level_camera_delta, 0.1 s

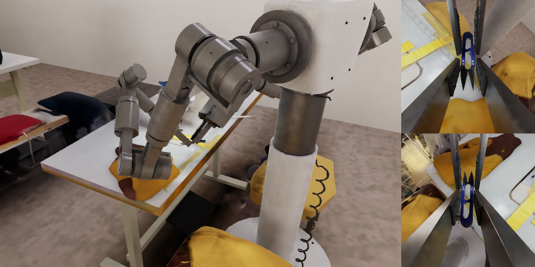R -15 579 983, -61 68 -41, -35 23 91, 20. L -48 583 970, 67 74 5, 31 -22 -92, 23. Camera 655, 0 49 87, 100 -1 0

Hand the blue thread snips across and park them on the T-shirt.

R500500500500500500534 L500500500500500500477
